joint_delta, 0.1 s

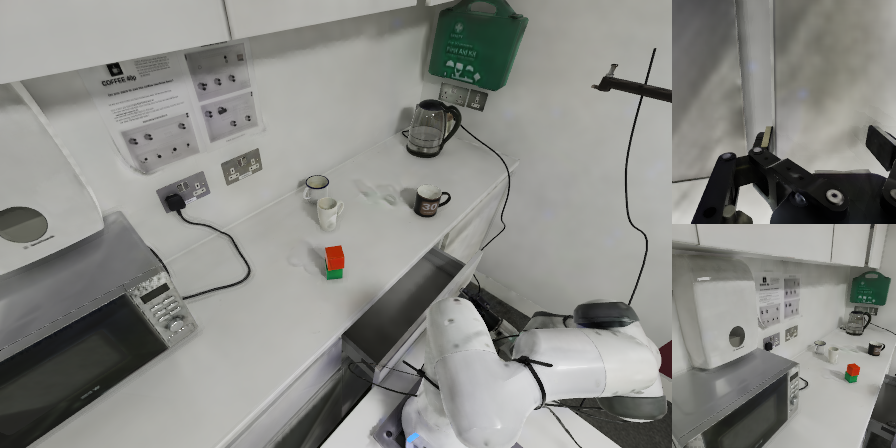R joints 46 -87 -152 -96 47 99 -72, 170 -452 -198, 97 3 23, -23 1 97, 87. Camera -16 332 770, 54 -51 -67, -70 -72 -1

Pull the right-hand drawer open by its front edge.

R512454485563486484511500
